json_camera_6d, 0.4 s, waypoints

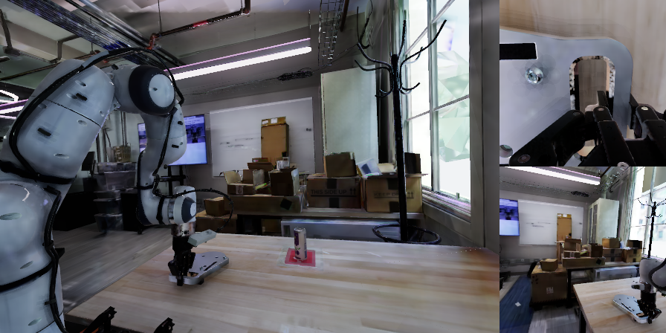R -249 421 772, 1 99 -10, -32 -9 -94, 20. Camera 470, -6 -100 -4
{"arm": {"position": [-0.249, 0.421, 0.772], "rotation": [0.947, -0.041, -0.319, -0.322, -0.092, -0.942], "gripper": 0.020}}

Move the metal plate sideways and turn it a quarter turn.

{"arm": {"position": [-0.237, 0.420, 0.789], "rotation": [0.951, -0.047, -0.305, -0.307, -0.040, -0.951], "gripper": 0.000}}
